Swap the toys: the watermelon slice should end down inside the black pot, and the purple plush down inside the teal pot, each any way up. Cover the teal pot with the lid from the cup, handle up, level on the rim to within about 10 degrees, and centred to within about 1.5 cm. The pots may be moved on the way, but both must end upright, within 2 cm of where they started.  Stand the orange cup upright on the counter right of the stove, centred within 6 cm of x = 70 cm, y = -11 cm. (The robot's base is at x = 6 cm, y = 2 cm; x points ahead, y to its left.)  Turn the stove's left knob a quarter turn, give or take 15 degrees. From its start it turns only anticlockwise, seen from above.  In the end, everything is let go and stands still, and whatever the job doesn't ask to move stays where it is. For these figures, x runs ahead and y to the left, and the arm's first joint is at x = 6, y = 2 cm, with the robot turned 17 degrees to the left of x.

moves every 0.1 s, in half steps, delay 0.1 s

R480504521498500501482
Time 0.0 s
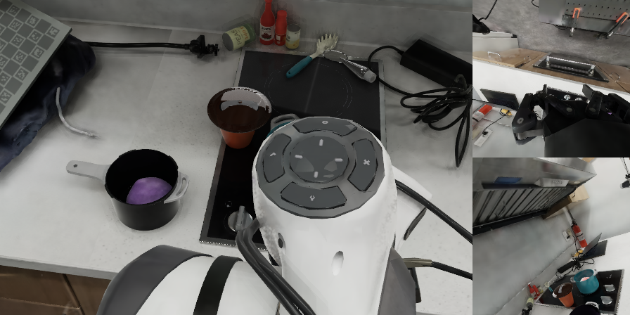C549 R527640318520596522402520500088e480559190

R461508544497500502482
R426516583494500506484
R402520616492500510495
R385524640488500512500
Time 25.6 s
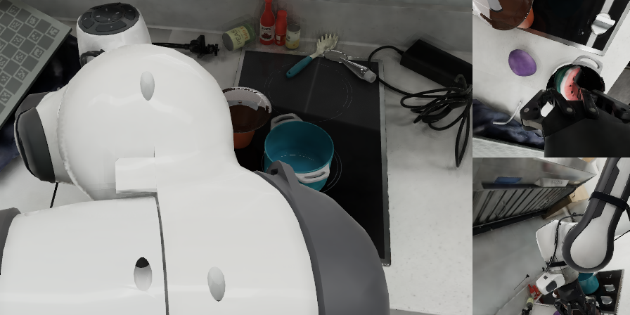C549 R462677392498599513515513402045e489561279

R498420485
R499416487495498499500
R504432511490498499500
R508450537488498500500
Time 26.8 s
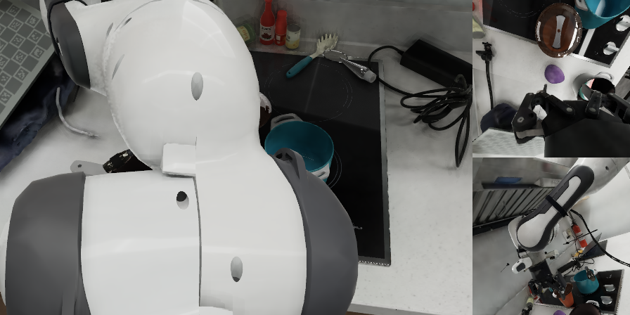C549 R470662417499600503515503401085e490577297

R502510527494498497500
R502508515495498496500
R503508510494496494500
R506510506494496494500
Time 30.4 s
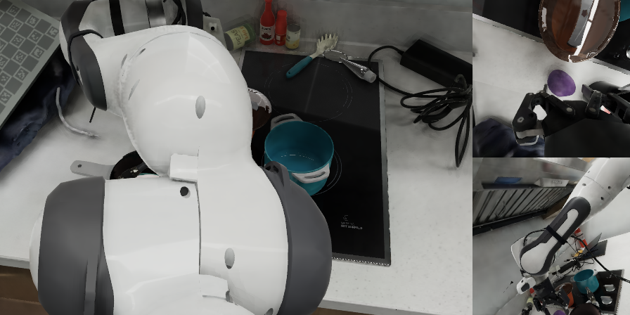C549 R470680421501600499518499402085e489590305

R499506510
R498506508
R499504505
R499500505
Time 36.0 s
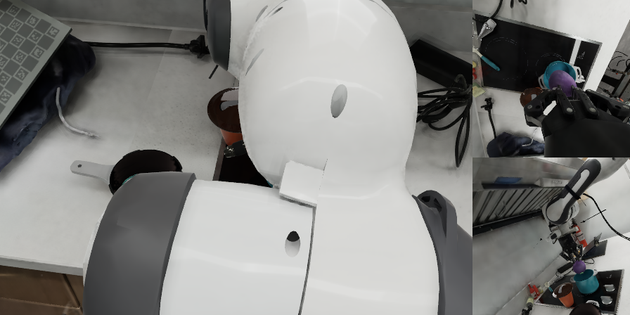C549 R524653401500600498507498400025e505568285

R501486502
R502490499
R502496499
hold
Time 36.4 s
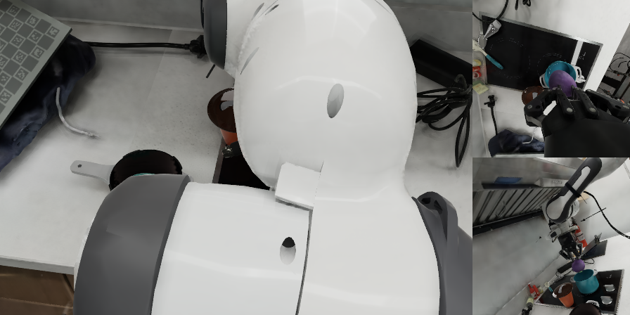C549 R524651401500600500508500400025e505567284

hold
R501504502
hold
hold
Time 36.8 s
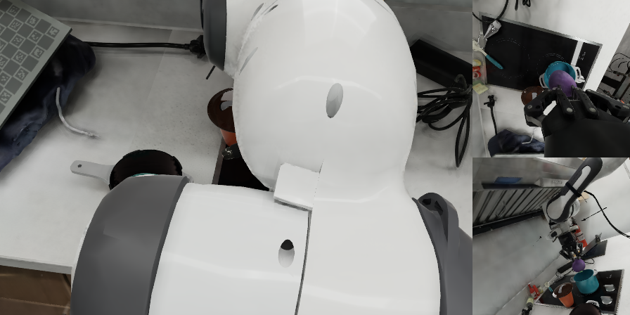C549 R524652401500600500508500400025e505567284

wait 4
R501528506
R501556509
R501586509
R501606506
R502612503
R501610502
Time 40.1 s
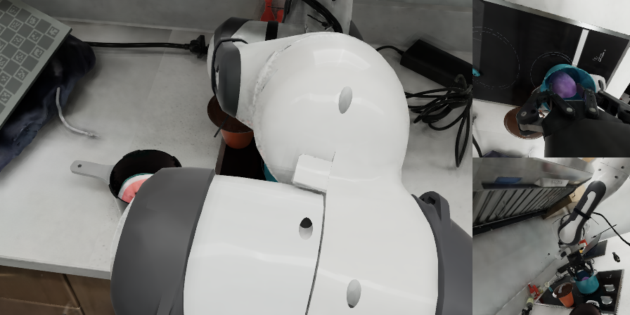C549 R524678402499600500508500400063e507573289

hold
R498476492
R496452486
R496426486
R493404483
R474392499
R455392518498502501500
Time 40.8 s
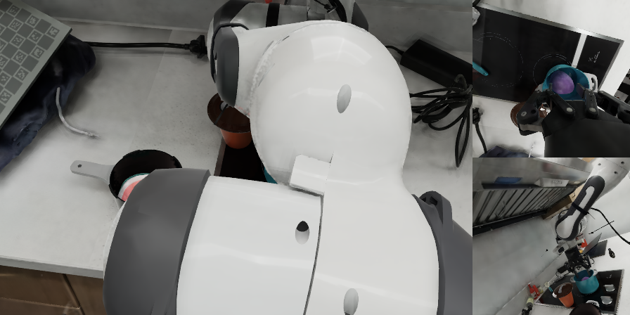C549 R525668402501600500508500400063e506571289

R422422553499506503469
R397454582499508503469
R385484600499510503472
R386506609498510504482
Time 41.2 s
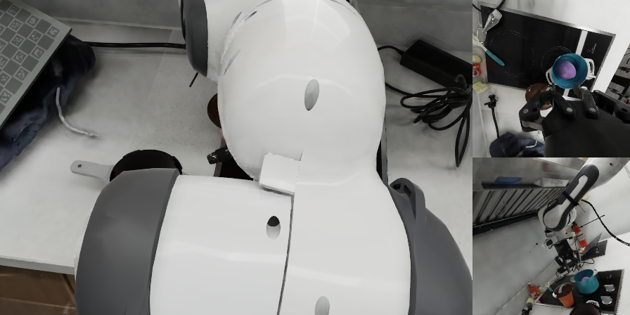C549 R512656411501600501505501400041e502574292

R413514596497510502492
R440514580498508501500
R473510553500506500500
R496502533
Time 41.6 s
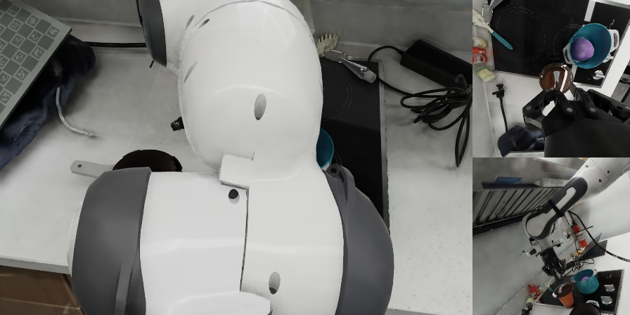C549 R499658421500600499502499400033e498584301

R507496517
R510492508
R506492503
R503496501
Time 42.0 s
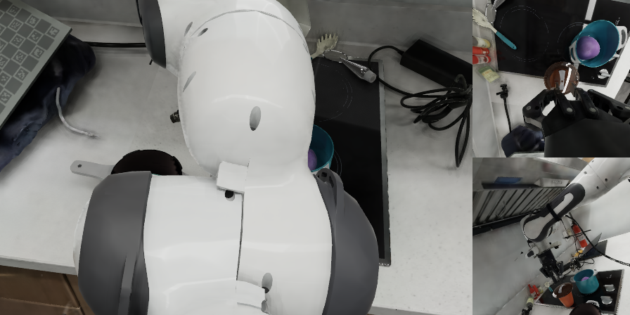C549 R499659424500600500501500400033e497588304

hold
hold
hold
hold
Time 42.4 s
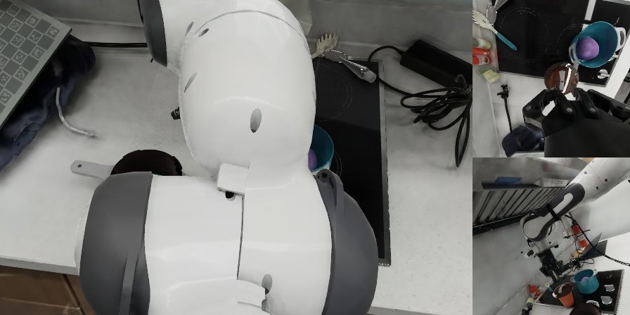C549 R500658424500600500500500400033e497589304

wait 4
R500522500
R500544500500502500500
R500556500
R501560502
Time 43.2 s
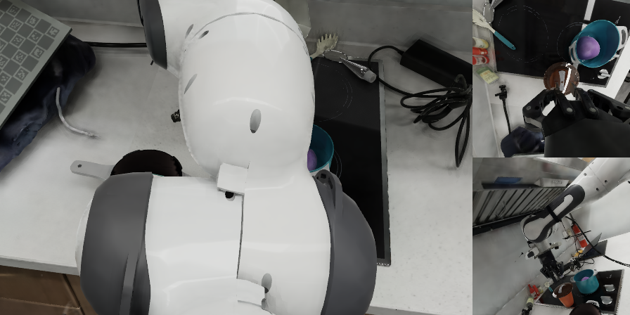C549 R499662424500600498500498400033e497590305

R500544504
R500524504
R502510503
R502502503
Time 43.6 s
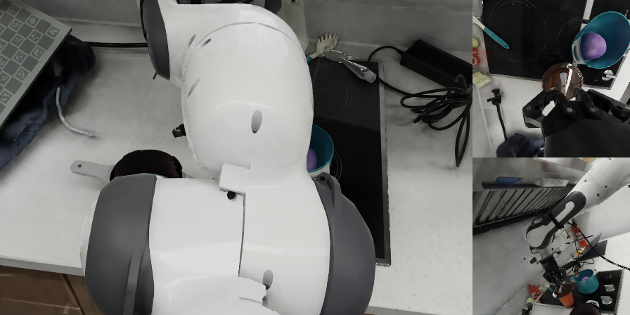C549 R499667424500600498500498400033e497591305

R502502503
hold
R501502495
R502502492
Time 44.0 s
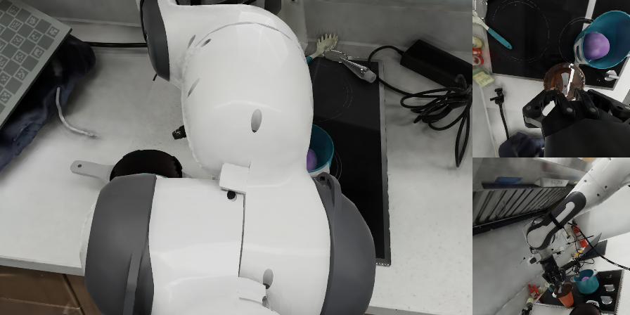C549 R499667425500600500500500400033e497591305

R502502492
R501502495
R500502496
hold
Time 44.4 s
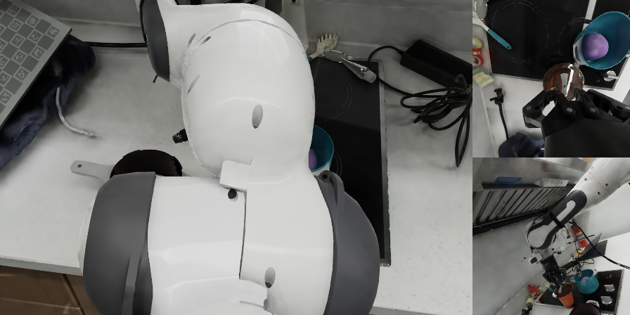C549 R499667424501600500500500400033e497589304

hold
hold
R498502501499500503468
R498502501499500503468
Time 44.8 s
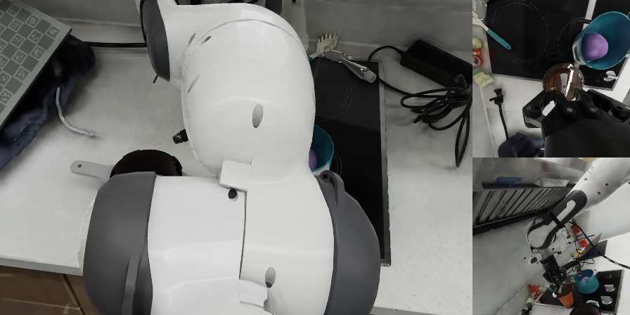C549 R500667424501600500500500400030e498589304

R498502501499500503470
R497504499498500501480
R497504499498500501488
R497504499498500501489
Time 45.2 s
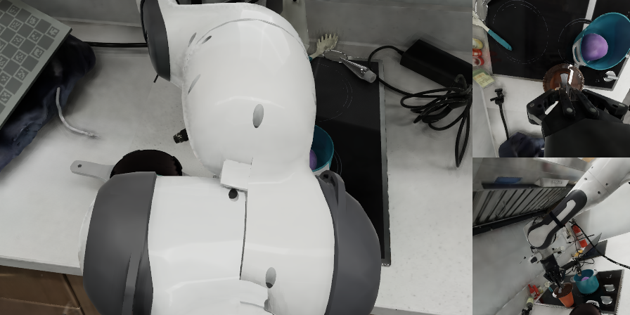C549 R500667424501600500500500400012e498589304

R497504499498500501489
R497504499
R497504499
R497504499
R497504499
R497504499
R497504499
R497504499
R497504499
R497504499
R497504499
R497504499
R497504499
R497504499
R497504499
R497504499
R497504499
R497504499
R497484495
R496464489
R505454481501508502490
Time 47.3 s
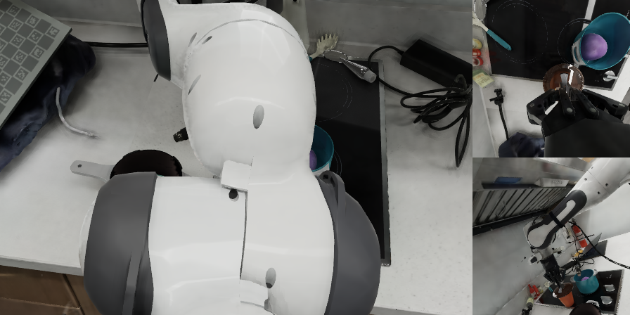C549 R500667423500600499499499400012e498589304

R516442476501516502490
R549446457503542501490
R578452435503566498490
R607460409502588496490
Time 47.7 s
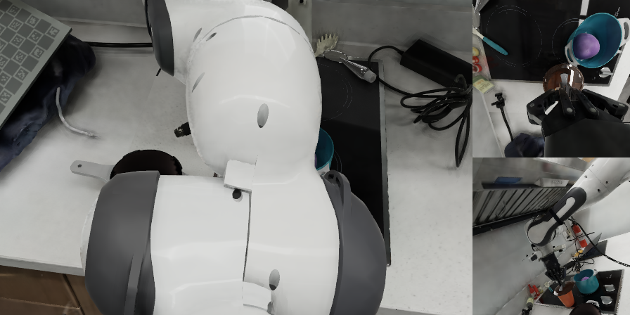C549 R503665420498600497483497401012e499586302

R623466394506602494490
R609472398506594494490
R590476405509584495490
R554486431509556495490
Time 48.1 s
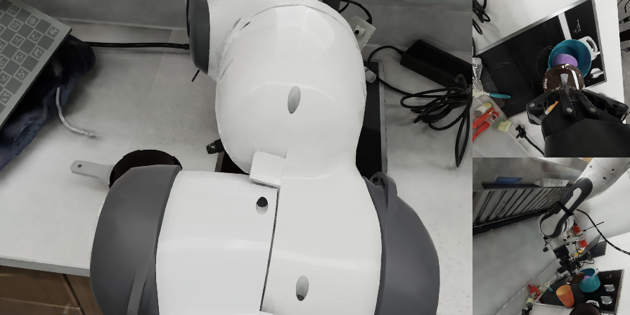C549 R520664407498600495440495420012e503577294

R530496452509534495490
R511494472509516495490
R504490484509508495490
R505490488508504498490
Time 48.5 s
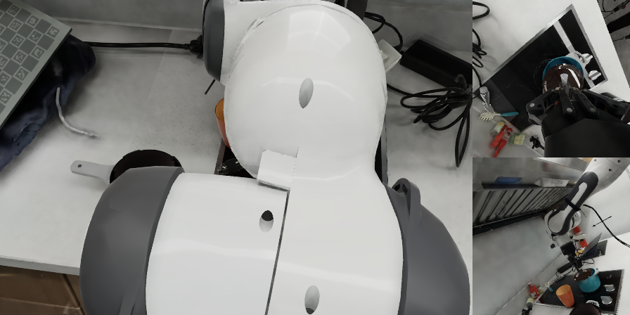C549 R523665403498600496430496428012e503572290

R506490490508504498490
R507490491507502496490
R505490492507502496490
R505490492505502497490
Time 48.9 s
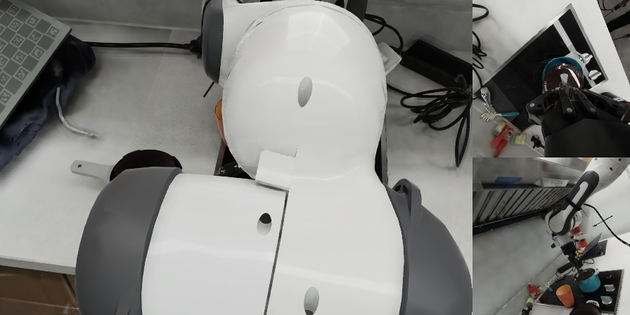C549 R523665402499600498429497429012e503571289

R505490492
R502490496
R500490500
R499494503
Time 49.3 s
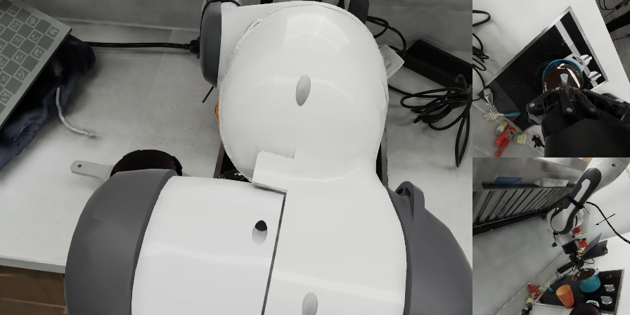C549 R524664401500600499429499430012e503569287

R499496505
R499500505
R499502505
R499502505
R500502504
R500502504
R500502504
R500502504
R500502504
R500502504
R501504506
R501506506
R501508506
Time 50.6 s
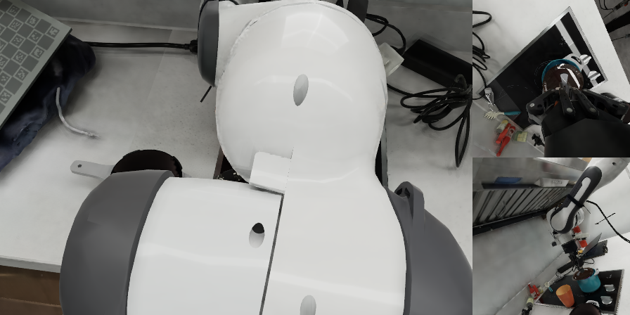C549 R524664401500600499429499430012e502568287

R501506506
R500504504
R502500503
R502502503
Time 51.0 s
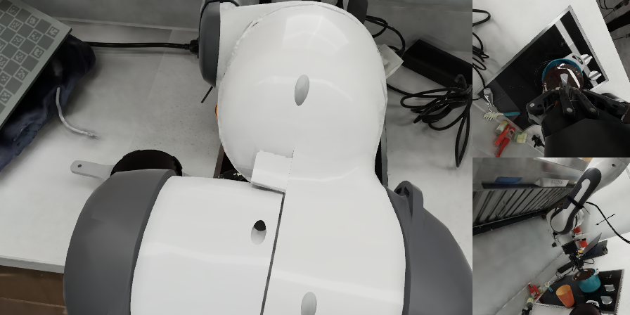C549 R524664401500600499429499430012e503569287

R502504503
R502508503
R502510503
R502508503
R501508502
R501508502502500499516
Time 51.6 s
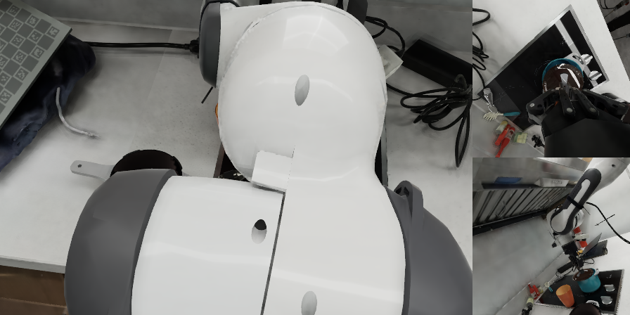C549 R524665402499600499429499430012e503569287

R501508502502500499516
R501508502500500500516
R501506497500500500507
R501504497
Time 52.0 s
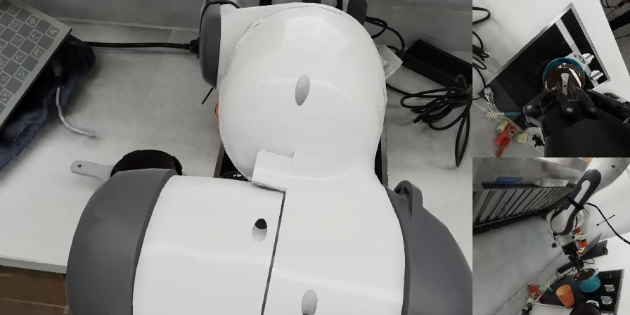C549 R524665402500600500429500430028e503569288

R501504497
R501504497
R501504497
R501504497
R501504497
R501504497
R501504497
R501504497
R501504497
R501504497
R501504497
R501504497
R500504496
R500504496
R500504496
R500504496
R500504496
R500504496
R500504496
R500502496500500500472
R500500496500500500472
R500500496500500500475
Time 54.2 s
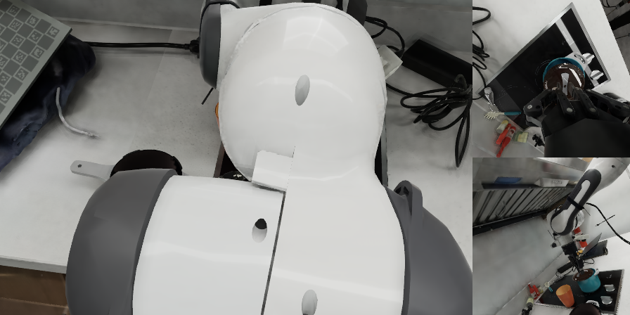C549 R524665402500600500429500430015e503569288

R501502495498500501485
R501502495498500501489
R501502495498500501489
R501502495498500501489
R500502496
R501502495
R500502496
R500502496
R501502495
R500502496
R500502496
R501502495
R500502496
R500502496
R500496493
R499490491
R499486491
R499482491
R504482491
R510482489
R513482487
R518484483
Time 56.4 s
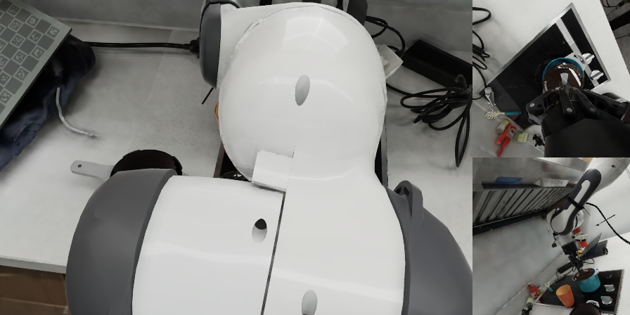C549 R524665402500600500429500430012e503569288

R514486485
R508490486
R504490486
R502490487
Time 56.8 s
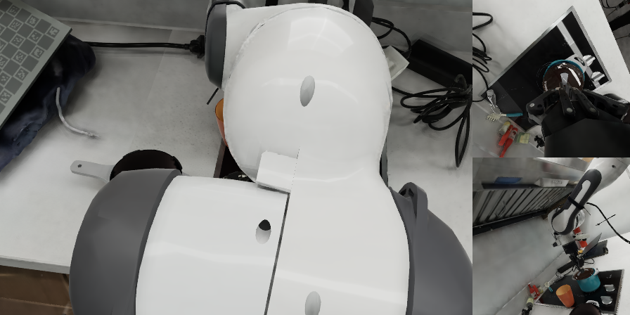C549 R526665402500600500428500431012e503569287

R502490487
R502490487
R502490487
R502490487
R502490487
R500490488
R498490492
R495490496
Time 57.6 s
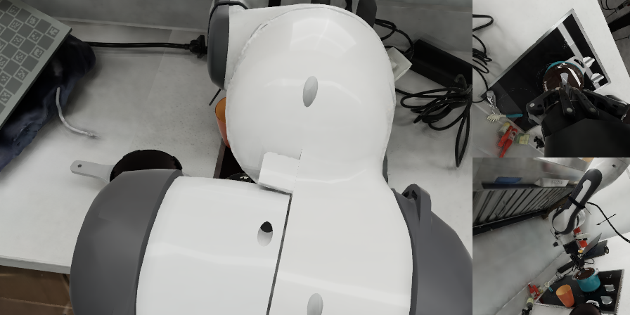C549 R527665400500600499429499430012e503569287

R493488500
R494486501
R494488501
R494492501
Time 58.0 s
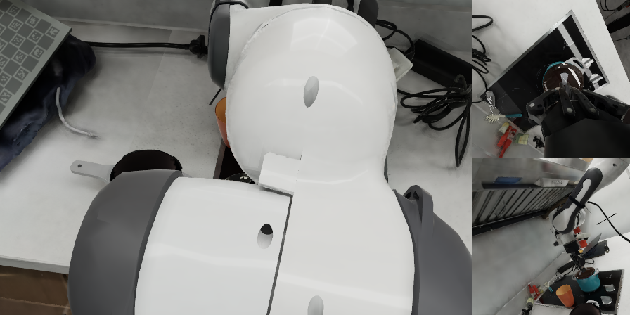C549 R527664400499600500429499430012e503568286

R497496502
hold
hold
R501502502
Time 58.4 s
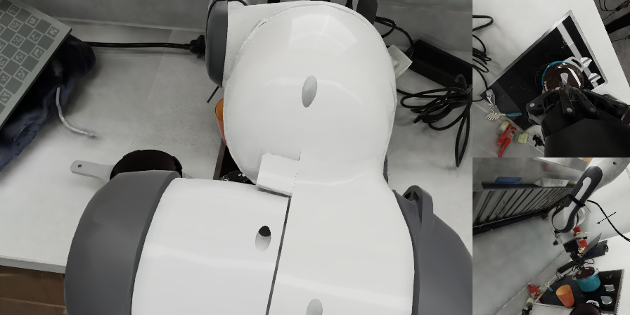C549 R526663400499600499429499430012e503568286

R502502503
R502502503
R500502504
R500502504
R500502504
R500502504
R503504505
R506506506
R506508506
R506508506
R506506506
R506504506
R507506508
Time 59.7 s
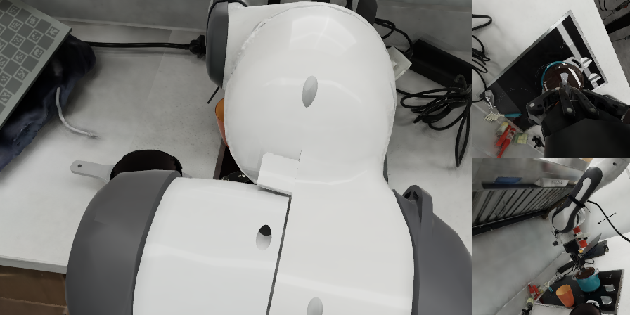C549 R526664400499600499429499430012e503568286

R506508506
R506510506
R505510504
R506508506
R505506504
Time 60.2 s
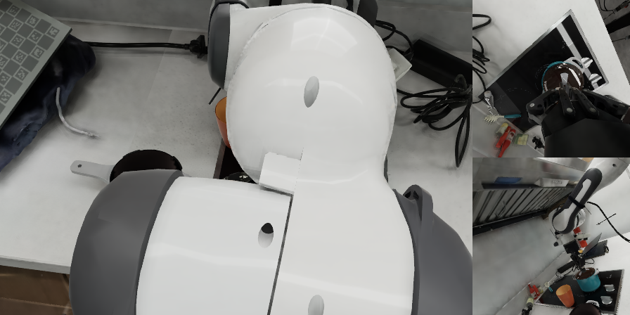C549 R526665400499600499429498430012e503569287

R505506504502500499516
R505506504502500499516
R505506504502500499516
R503506505502500499507
